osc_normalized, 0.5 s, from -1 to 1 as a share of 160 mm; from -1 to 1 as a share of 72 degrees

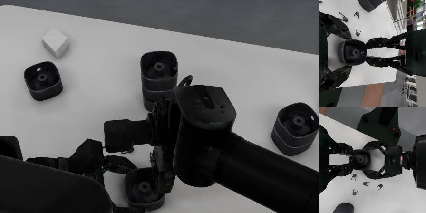R 403 -43 52, -7 17 -98, 92 39 1, 20. L 392 -17 7, 32 -76 -57, -92 -39 0, 80. Camera -13 -144 951, 55 13 -83, 23 -97 0

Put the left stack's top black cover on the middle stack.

[-0.007, -0.006, -0.026, 0.001, -0.001, 0.000, 1.00, -0.001, 0.000, -0.002, 0.000, 0.000, 0.000, 0.16]
